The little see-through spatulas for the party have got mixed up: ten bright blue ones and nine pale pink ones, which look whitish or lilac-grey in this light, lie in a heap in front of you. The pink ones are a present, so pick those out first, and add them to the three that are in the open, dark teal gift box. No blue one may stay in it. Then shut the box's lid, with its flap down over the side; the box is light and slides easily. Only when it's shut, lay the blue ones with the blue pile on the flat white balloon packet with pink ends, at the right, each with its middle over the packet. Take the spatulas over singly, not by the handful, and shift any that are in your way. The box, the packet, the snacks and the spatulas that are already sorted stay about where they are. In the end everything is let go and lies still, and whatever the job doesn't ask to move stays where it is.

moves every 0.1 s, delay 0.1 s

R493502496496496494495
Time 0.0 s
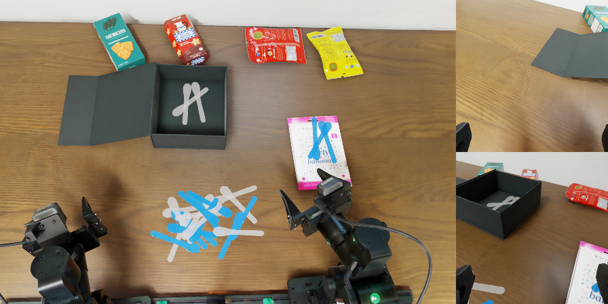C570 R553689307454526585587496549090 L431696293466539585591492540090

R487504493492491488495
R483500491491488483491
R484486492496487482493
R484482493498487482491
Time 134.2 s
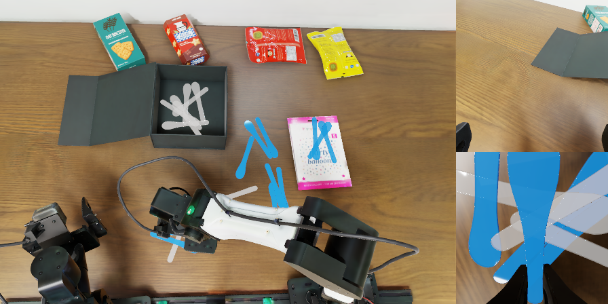C570 R503728284500600499510501599011 L431696293466539585591492540090

R503506501500501498490
R502495502500501498490
R500483502
R498469503
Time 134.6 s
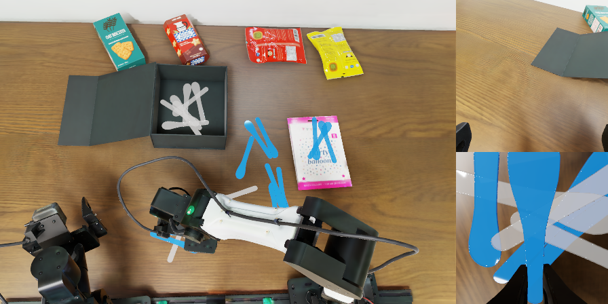C570 R504728284502600498511501599011 L431696293466539585591492540090

R491456506
R485447509503501506490
R484441509504501508490
R484453509504501509490
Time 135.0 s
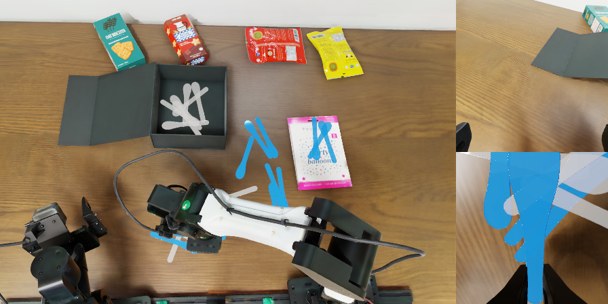C570 R506719283509599495511504599011 L431696293466539585591492540090

R485468509504501509490
R489479507503501506491
R492482506503501505491
R491482506503501506491
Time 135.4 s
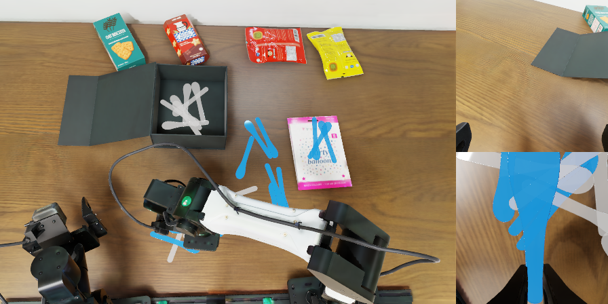C570 R505714283506600496511503599011 L431696293466539585591492540090

R491483506503501506491
R492484506503500505491
R495488504502500504491
R498495502
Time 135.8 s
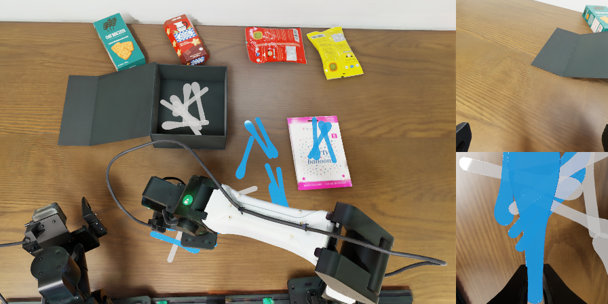C570 R502710284502600498511501599011 L431696293466539585591492540090

hold
hold
hold
R515503500500504500491
R529506500500509500491
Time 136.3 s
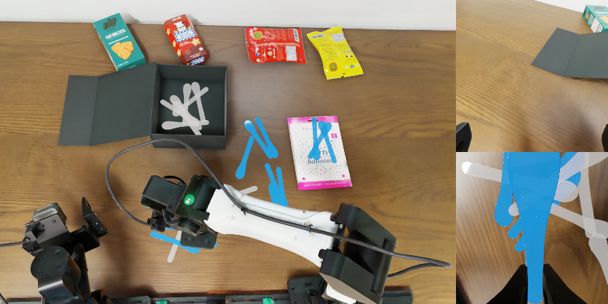C570 R502709285501600499511501599011 L431696293466539585591492540090

R544510499500513499491
R549514499499515498491
R550515499498516497491
R549515499498516497491
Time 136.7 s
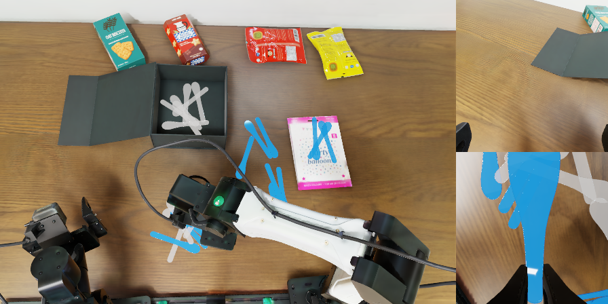C570 R514710285499600500522500597011 L431696293466539585591492540090

R548516498499516497491
R548517497499515498491
R534514497498511498491
R529517497498510497491
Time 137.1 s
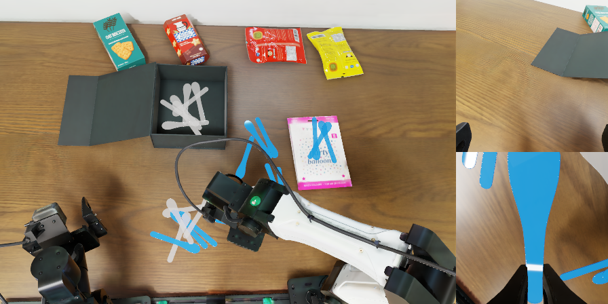C570 R528712285499600500538500593011 L431696293466539585591492540090

R527521497498510497491
R530524495497510497491
R523518495498508497491
R516518495498505497491
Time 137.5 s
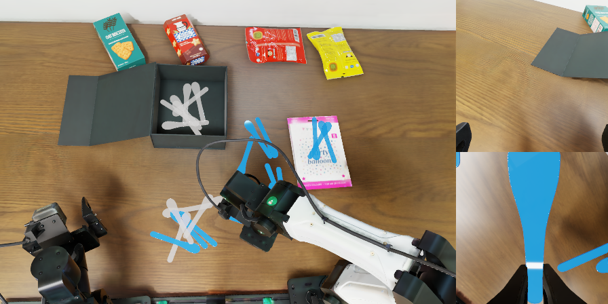C570 R534716285499600500546500589011 L431696293466539585591492540090

R512519496498504498491
R513521495497504497491
R513520494497504497491
R512520493497504496491
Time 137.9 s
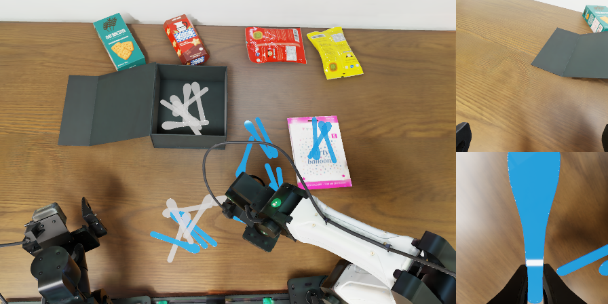C570 R535719286498600502549500587011 L431696293466539585591492540090

R513520493496504496491
R513519493496504496491
R513519493496503495491
R512518492496502495491
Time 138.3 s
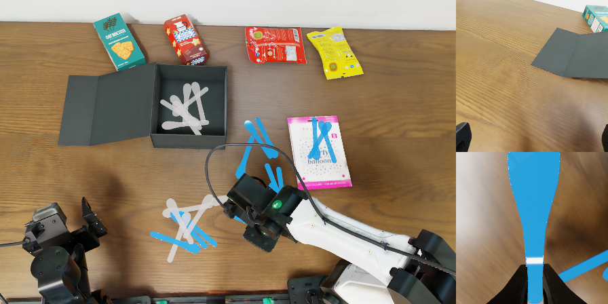C570 R536721286497600502551500586011 L431696293466539585591492540090

R512516492496502495518
R512514492496502495519
R511513493496501496514
R511513493496501496500
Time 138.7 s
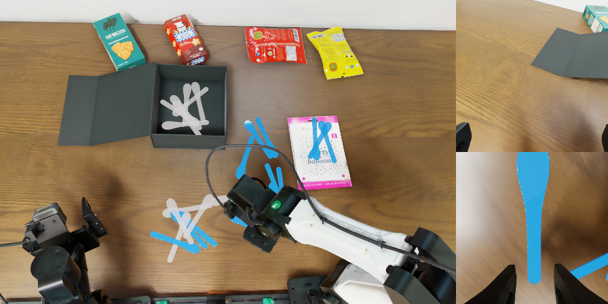C570 R536722286498600502552500586028 L431696293466539585591492540090

R511513493496501496500
R511513492496501496500
R508510494497501497500
R504505497
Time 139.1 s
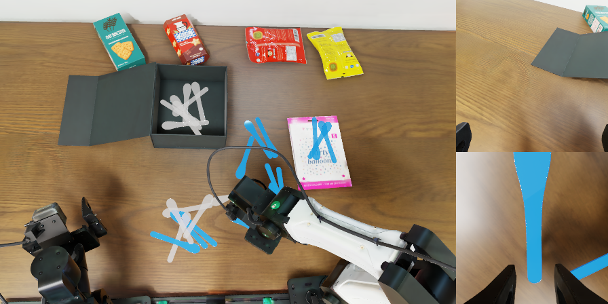C570 R538725285500600500552500585028 L431696293466539585591492540090

R502502499
hold
hold
hold
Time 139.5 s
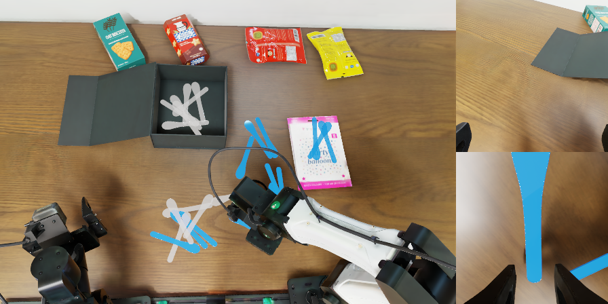C570 R539726284501600499553500585028 L431696293466539585591492540090

hold
R499478499500502500500
R498456499500505500500
R484446506503507503500
R467447515507508507500
R461463511505510505500
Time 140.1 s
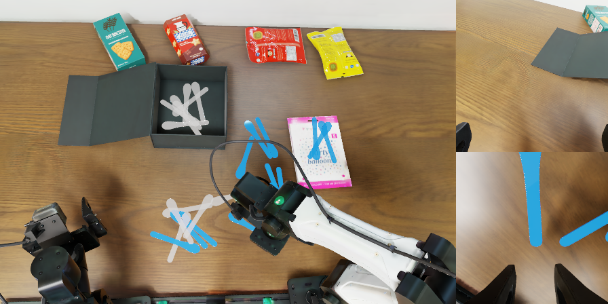C570 R540715283505600496557501582028 L431696293466539585591492540090

R458474507503512504500
R455485505502512502500
R455490504501513502500
R454492504502512502500
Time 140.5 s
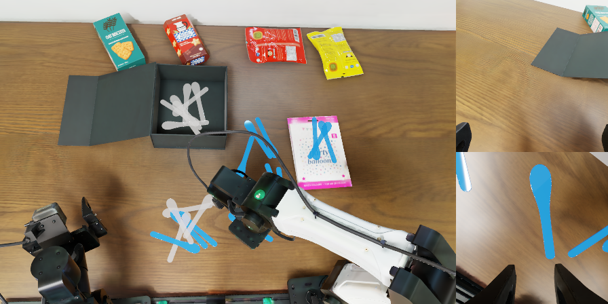C570 R528709285503600498565499576028 L431696293466539585591492540090

R453492504502512503500
R452491503502512503500
R452492503501512503500
R452492502501512503500
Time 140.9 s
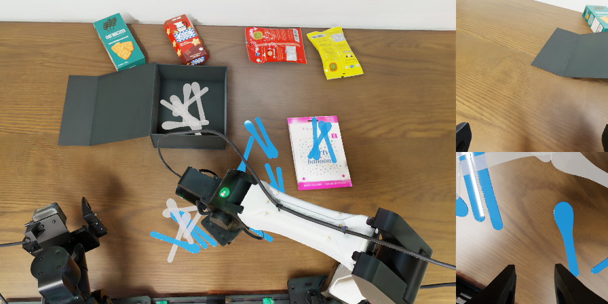C570 R515710287504600498573499569028 L431696293466539585591492540090

R452492502501512502500
R452492501501512502500
R452493501501512503500
R456497500501511503500
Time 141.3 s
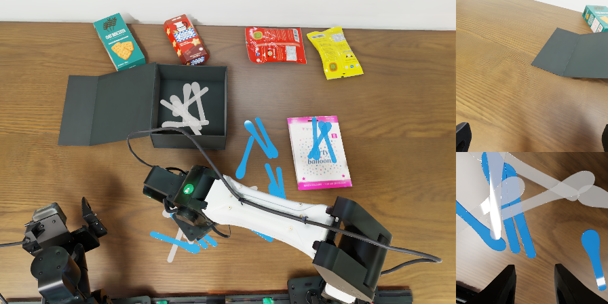C570 R502710288504600499580498560028 L431696293466539585591492540090

R461499499501510502500
R469500498501507502500
R481503496501505502500
R489504495501502502500
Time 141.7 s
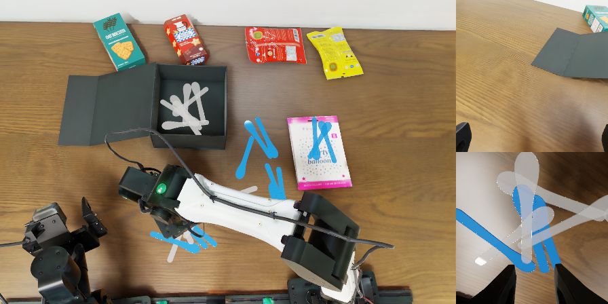C570 R493712289504600499586497552028 L431696293466539585591492540090

R493505495
R498507493
R502509492
R502509492
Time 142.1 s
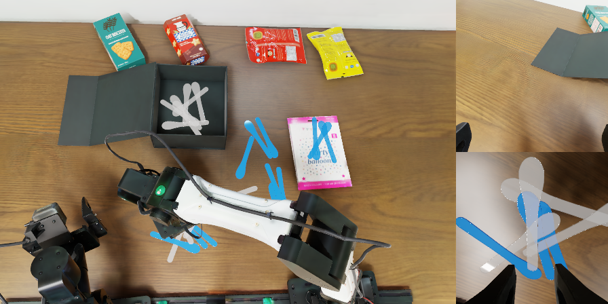C570 R491714289502600500587499550028 L431696293466539585591492540090

R501508492
R501507492
R500503493
R498500493
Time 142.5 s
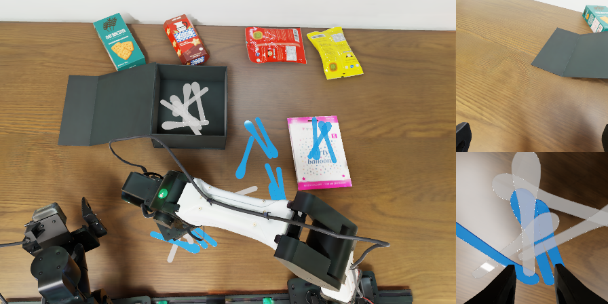C570 R493717288503600499587498550028 L431696293466539585591492540090

R497499494
R497498494
R497498494
R497498494
R498498496
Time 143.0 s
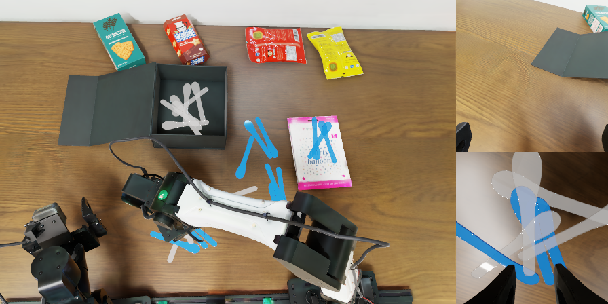C570 R493718288503600499587498550028 L431696293466539585591492540090

R498498498
hold
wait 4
R499509504
R499520508
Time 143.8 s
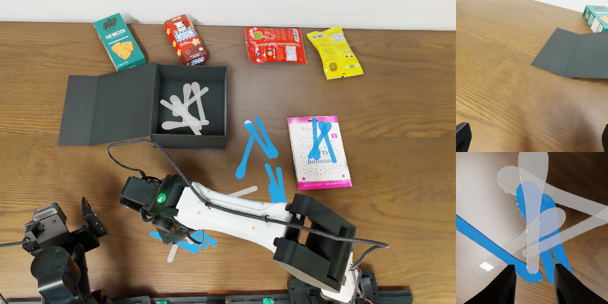C570 R492718287502600500586498551028 L431696293466539585591492540090

R501529507
R507535503498500497500
R509531502498500496500
R508524502498500497500
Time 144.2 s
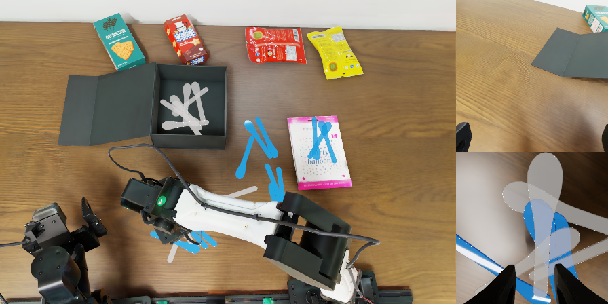C570 R490724288499600501586500551028 L431696293466539585591492540090

R506516503
R506512502498500497500
R506511502498500497500
R506510503
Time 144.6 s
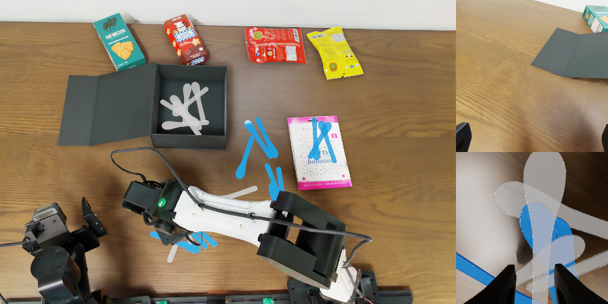C570 R491727288500600500586500551028 L431696293466539585591492540090

R506509503
R506509503
R505509503499500498472
R505509502499500498472
R501509499499499499490
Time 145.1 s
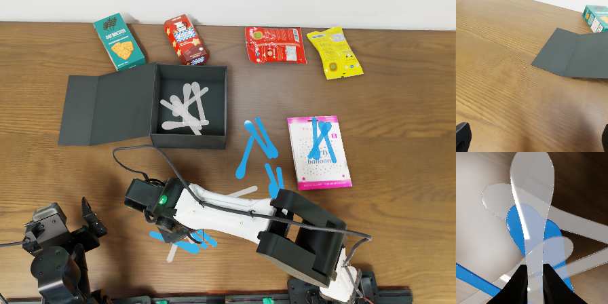C570 R492727289501600500586499550011 L431696293466539585591492540090

R501509499499499499490
R499497500499499499490
R498486500
R496465501
R492445503
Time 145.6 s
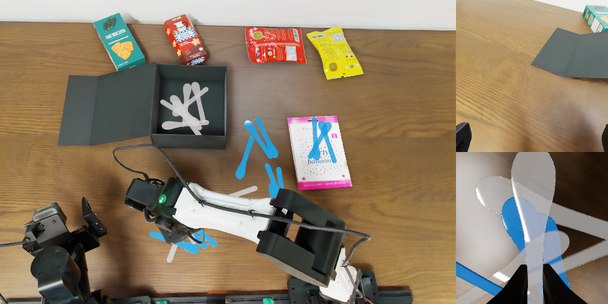C570 R494726288505600498586496551011 L431696293466539585591492540090

R484430506503500507490
R483421507504500509490
R483437506504500510490
R485458506504500511490
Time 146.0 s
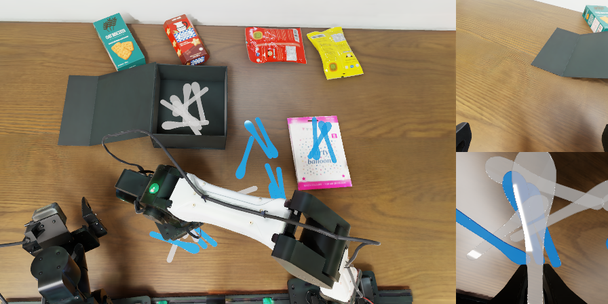C570 R494710288510599497586494551011 L431696293466539585591492540090

R490476503503500508490
R494481502502500506490
R494481502502500506490
R494481502502500506490
R494482502502500506490
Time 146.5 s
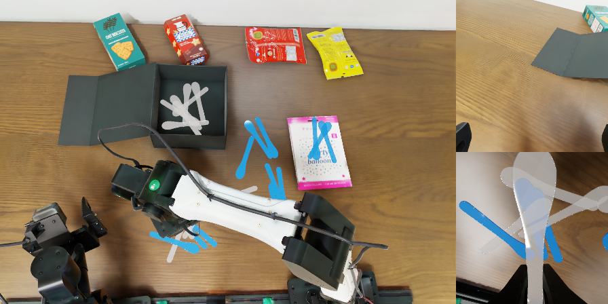C570 R492706288506600498586496551011 L431696293466539585591492540090

R494485502502500505490
R497492501
hold
hold
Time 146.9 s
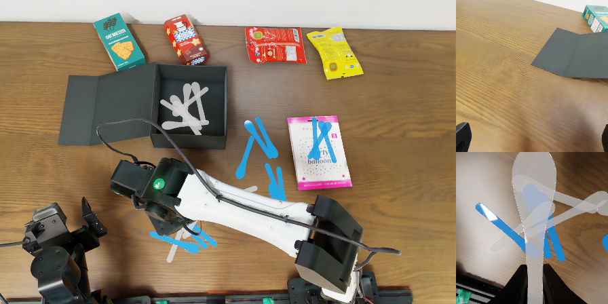C570 R490702289501600500586499551011 L431696293466539585591492540090

hold
R501496512
R502492525502499500490
R501494538503499502490
R502501543504497501490
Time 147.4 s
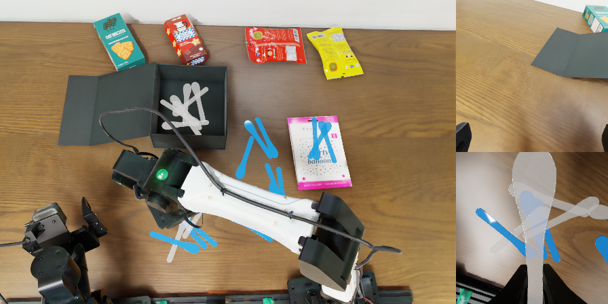C570 R491698294499600501587501550011 L431696293466539585591492540090

R503508543503496499490
R503512544503496498490
R503515544503496497490
R503514545504496498490
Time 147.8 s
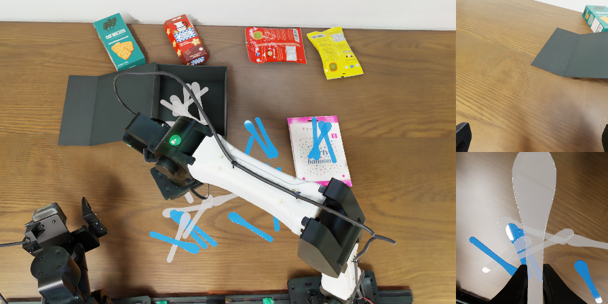C570 R491696307494600503586503550011 L431696293466539585591492540090

R503513545504496498490
R503513546504496498490
R503514547504496498490
R504515546504496498490
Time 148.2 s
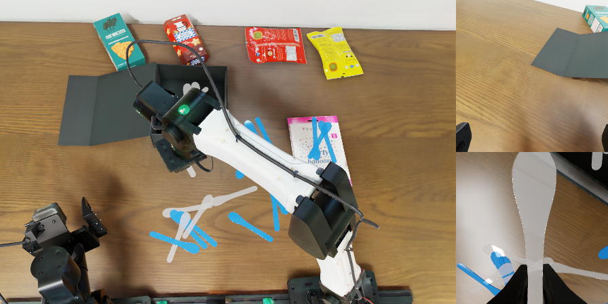C570 R492696322491599507585504552011 L431696293466539585591492540090

R504516546504496498490
R503516546504496498490
R503516546504496498490
R504517545503496497490
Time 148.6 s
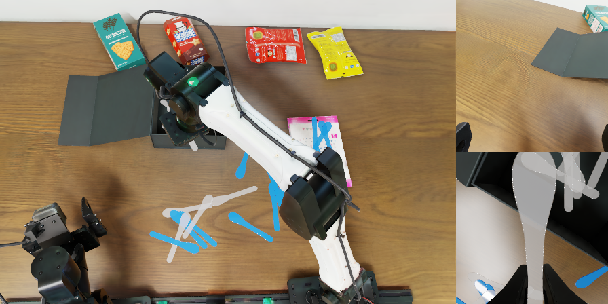C570 R493696337488599512584504553011 L431696293466539585591492540090

R505521543502496497490
R504526542503496498490
R504538531499496495490
R502548522495496493490
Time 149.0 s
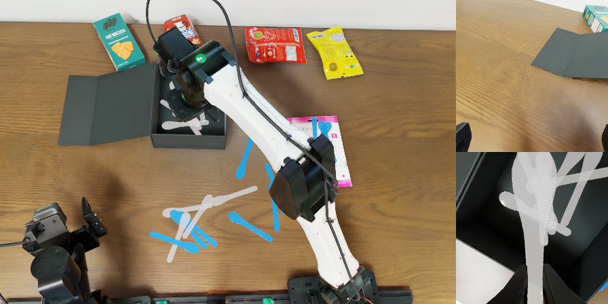C570 R494697351486598516583502555011 L431696293466539585591492540090

R501554511493497492490
R501554504493497493490
R502546501494498494490
R501533502496499496490
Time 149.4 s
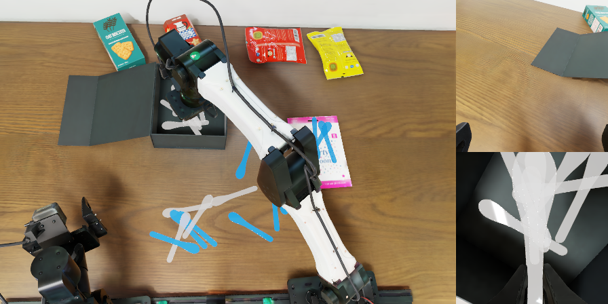C570 R494709354491599511582501558011 L431696293466539585591492540090

R502532502496500496490
R502532502496500496490
R502532502496500496490
R502532501496500496490
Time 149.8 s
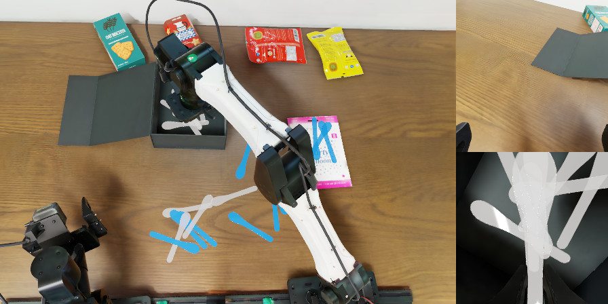C570 R494713355493599509581501558011 L431696293466539585591492540090

R502530500496500496490
R502529500496500496490
R502527500496500496490
R503527499497500496490
